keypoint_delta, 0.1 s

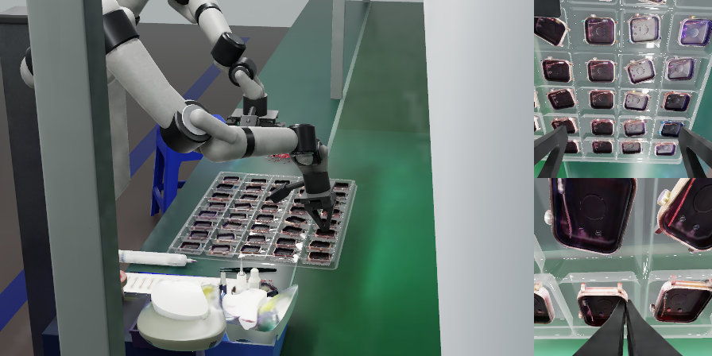R 131 810 1812, 18 98 -6, 23 1 97, 2. L -28 675 1951, -1 100 1, -99 -1 15, 89. Camera 830, 0 36 93, 100 0 0

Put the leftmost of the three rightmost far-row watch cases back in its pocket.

R499502501501499504499499495
